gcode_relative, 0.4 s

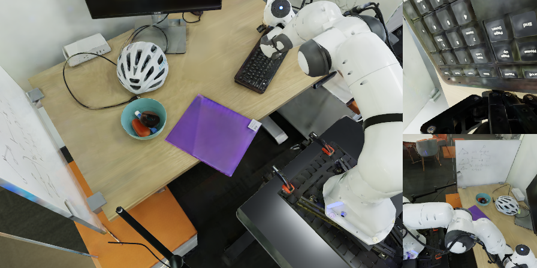R 740 -446 16, 42 -48 -77, 13 87 -47, 1. Camera 121 510 987, 34 -30 -89, -65 -76 1

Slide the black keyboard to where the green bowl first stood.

G91 G1 X8.9 Y2.9 Z3.1 A0.0 B0.0 C0.0 S0.2
